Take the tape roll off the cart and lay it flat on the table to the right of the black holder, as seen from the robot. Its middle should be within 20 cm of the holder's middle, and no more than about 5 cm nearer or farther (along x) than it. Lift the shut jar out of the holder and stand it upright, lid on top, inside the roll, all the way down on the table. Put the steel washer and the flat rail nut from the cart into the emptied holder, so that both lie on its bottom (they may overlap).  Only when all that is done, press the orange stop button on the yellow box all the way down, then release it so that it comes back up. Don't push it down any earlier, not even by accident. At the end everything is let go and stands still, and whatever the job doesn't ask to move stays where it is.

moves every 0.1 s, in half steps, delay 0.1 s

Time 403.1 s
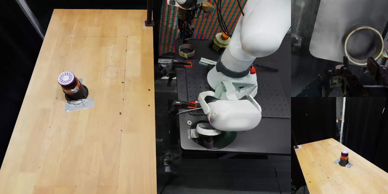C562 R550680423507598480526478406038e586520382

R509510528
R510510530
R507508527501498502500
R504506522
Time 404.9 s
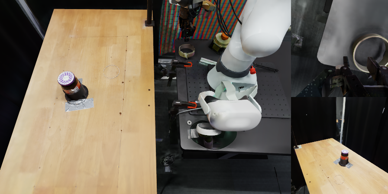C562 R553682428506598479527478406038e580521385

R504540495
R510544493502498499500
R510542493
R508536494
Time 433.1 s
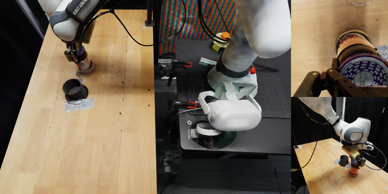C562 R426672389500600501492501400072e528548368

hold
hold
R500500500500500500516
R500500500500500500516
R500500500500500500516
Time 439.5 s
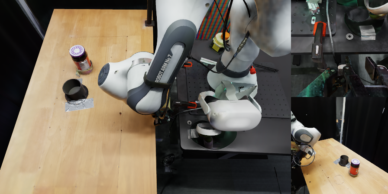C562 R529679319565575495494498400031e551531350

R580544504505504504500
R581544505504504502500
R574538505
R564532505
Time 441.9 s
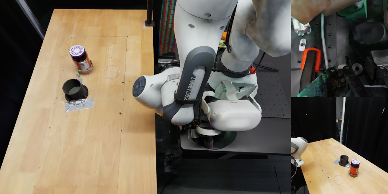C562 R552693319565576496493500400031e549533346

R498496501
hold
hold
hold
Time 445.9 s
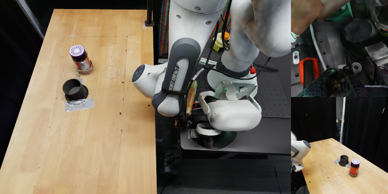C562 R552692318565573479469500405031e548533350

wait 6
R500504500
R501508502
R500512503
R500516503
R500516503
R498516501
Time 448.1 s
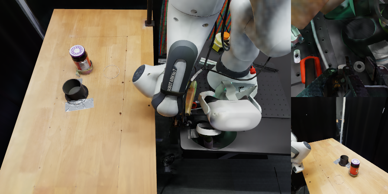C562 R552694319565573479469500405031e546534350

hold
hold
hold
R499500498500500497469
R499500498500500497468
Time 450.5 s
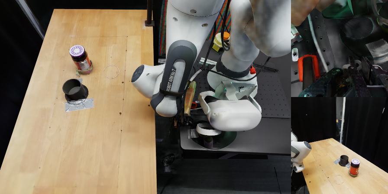C562 R550694318564573478468500405018e546534350

R415406533
R402404540501498502490
R405412540504498505490
R416424537505496506490
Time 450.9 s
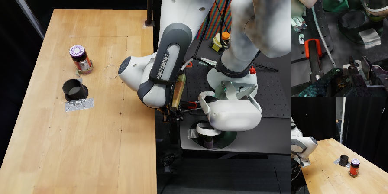C562 R538686321564574478468498405018e549531354

R444442529505496504490
R443454527506494508490
R437462529508494511490
R425464533509492516490
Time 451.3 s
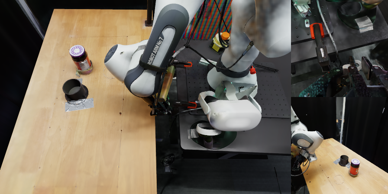C562 R526680325560577479470497405018e552529357

R437466529507494512490
R433468530508494514490
R428468533509492516490
R419468535509492518490
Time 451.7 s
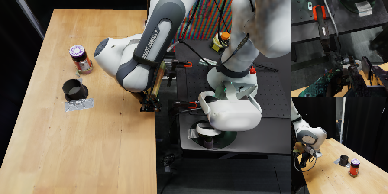C562 R515678328554582482473497404018e552529357

R431472528507494517490
R429474528507494517490
R424476531509492518490
R413476534508492521490
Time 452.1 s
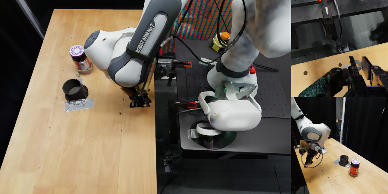C562 R503675332547587485475496403018e551529358

R429480528507494517490
R426480527507494517490
R420482529509492518490
R409484532508490521490
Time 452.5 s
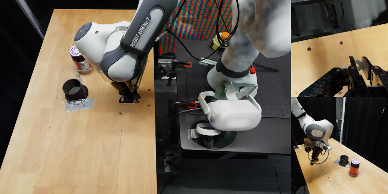C562 R492673335539591487478496403018e551529359

R425486526507492517490
R423486527507490517490
R417484529506490518490
R407482532507488520490
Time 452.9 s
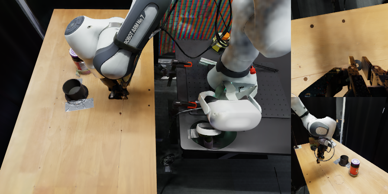C562 R480671339531595491480497402018e549530359

R423484527506490518490
R420484526506490518490
R417484526507490520490
R407482529508488521490
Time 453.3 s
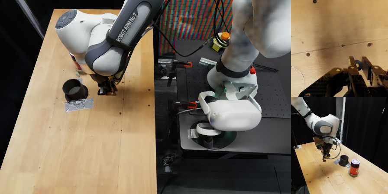C562 R468670342522597493483497402018e547532359

R423482524507490517490
R419482525507490517490
R415482526506488518490
R404480528508488521490
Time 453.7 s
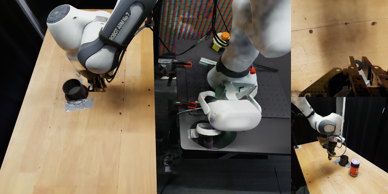C562 R457669346514599496486498401018e544534359

R419482525506490518490
R417486522506490515490
R411488518507490512490
R399490517507490512490
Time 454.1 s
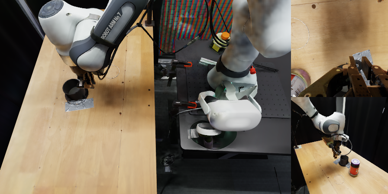C562 R445667349506600497489498401018e541536359

R413492514506492511490
R409502512505494506490
R408508510505494504490
R402512508504494502490
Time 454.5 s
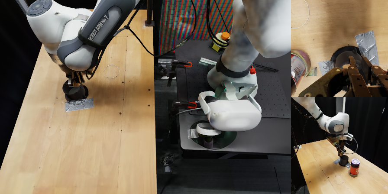C562 R433668351501600498490498401018e535541359

R422532505504494499490e441564504
R442546503503494498490e448560504
R463550500503494498490
R476544498503496498490
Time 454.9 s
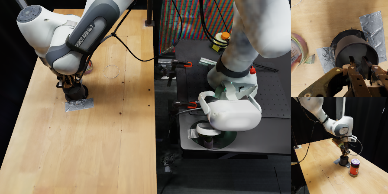C562 R424675353500600499490499400018e527549359

R482530496503494500490
R482518493504494502490
R485508493502494503490
R485502493502494503490
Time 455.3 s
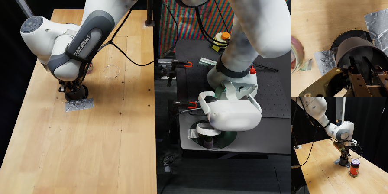C562 R423683353502600499490499400018e523555359

R486500495502494503490
R486500495502494503490
R486500495502496503490
R486502495502496503490
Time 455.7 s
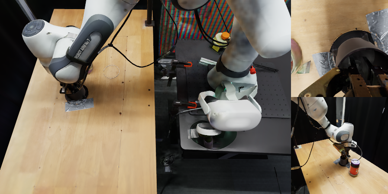C562 R423685353502600499491499400018e522556359

R488500497502496503490
R489500496502496503490
R489500496502496503490
R489500496502496503490
R489500496502496503490
R489500496502496503490
R490500497
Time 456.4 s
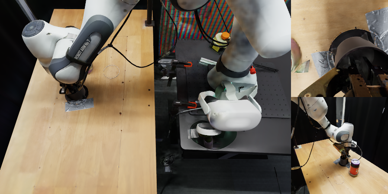C562 R422685353502600499491499400018e522557359

R493500498
R493500498
R496500498
hold
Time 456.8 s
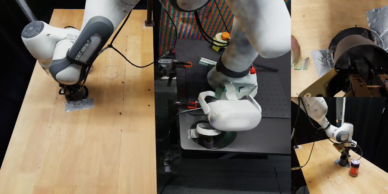C562 R421685352501600500492500400018e522557359

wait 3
R500496500
R500492500
R500492500500500500514
R500492500500500500510
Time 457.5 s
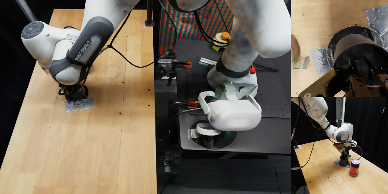C562 R421685352501600500493500400018e522557359

R500492500500500500510
R501494502
R504496502
R504496502
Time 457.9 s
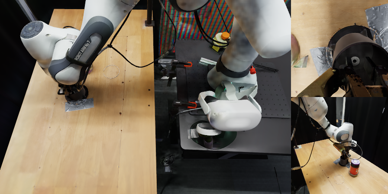C562 R421685352501600500493500400028e522557359

R504496502
R504496502
R504496502
R504496502
R504496502
R504464502
R504434502
R527400500498504494500
R553372498497506490500
R588384498494510482495
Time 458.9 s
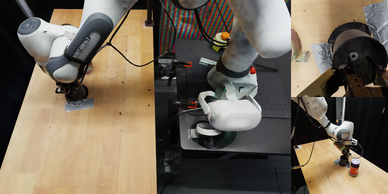C562 R420680352500600500493500400028e523555359

R614410496493512478495
R634440493491514474500
R613464491492512479500
R616474492490514480500
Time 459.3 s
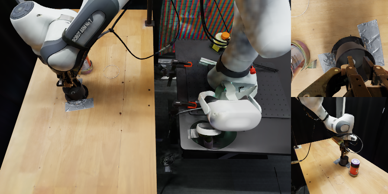C562 R429670352508600499489499401023e529547360

R621474493489516478500
R632474494489518476500
R610470494490514480500
R611468493490514480495
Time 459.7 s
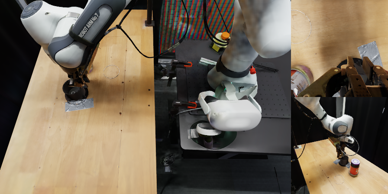C562 R441671352517599495484498401023e532543361

R617468493489516478495
R630470494488516477500
R607470493489514481500
R611470493489514481500
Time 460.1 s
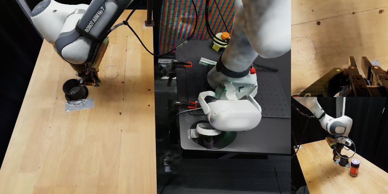C562 R453671353525597492479497402018e536540362

R617470493489516478500
R628470492488518477500
R606470492490514483500
R608470492490514483494
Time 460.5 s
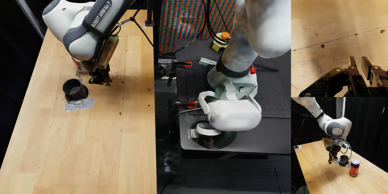C562 R464671353533594487473496404018e539537364

R616468492490516480494
R628470492488518477500
R606470492489516481500
R607470493489516481500
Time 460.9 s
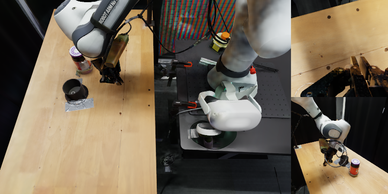C562 R476671354540590483468496405012e543534365

R613470491489516481500
R624470490489518478500
R603470491490514483500
R606468492490516483495
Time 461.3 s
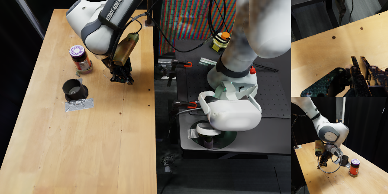C562 R488671354546586478463496407012e545532366

R610468491489518481495
R621468493488520477500
R598468492490516483500
R600470491490516483500
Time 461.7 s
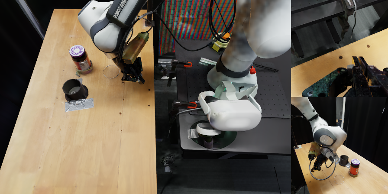C562 R500672355552581474458497409007e548530367

R608470488489516481500
R619472487486518478500
R598472488488516484500
R598476485488518484494
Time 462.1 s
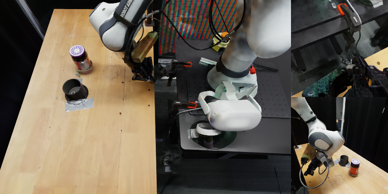C562 R512672356558576469454499411007e550529368

R603480481487518482494
R615482477486520478495
R593480481487516482500
R592486477489514488500
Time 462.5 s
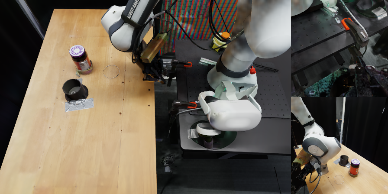C562 R524673355562570464448502414001e551529369

R593492474490510493500
R605498470491510494500
R584496476492508499500
R581502472494508502500
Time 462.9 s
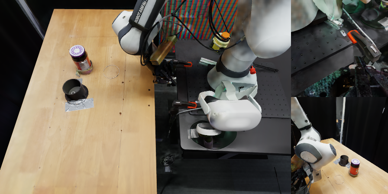C562 R535675354566565461447503416001e552528370

R575506470495508504500
R573508468495508504500
R569506469495506504500
R559502472495506504500
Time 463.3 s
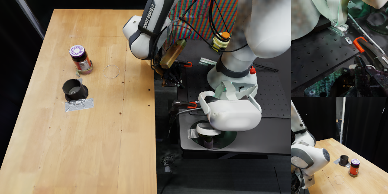C562 R544679352565564460446503416001e552528370

R548500474495506504500
R542498476496506505500
R538496477496504505500
R536496478497504502500
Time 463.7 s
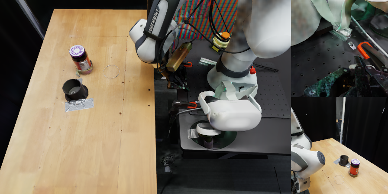C562 R549681351565564459445502416001e552528369

R535496477497504502500
R533496478497506502500
R535498480497506502500
R529496481497506502500
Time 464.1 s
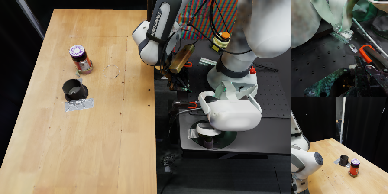C562 R551682349565564459445502416001e552528369

R525494484497504502500
R521492485
R519490486
R519490486497506502500
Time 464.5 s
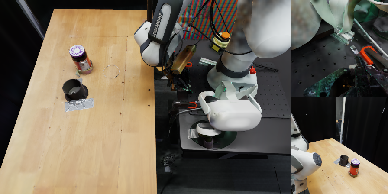C562 R552683349565564459446502416001e552528369

R518490487497506502500
R516490488
R511490494
R503490498
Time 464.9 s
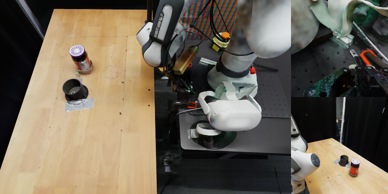C562 R555683347564564457444501417001e553528368

R498492501
R497496502
hold
hold
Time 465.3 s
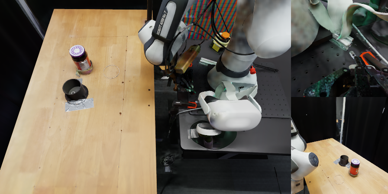C562 R555681347562565457443500418001e556526368

hold
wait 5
R514514489
R526522481
R526522481
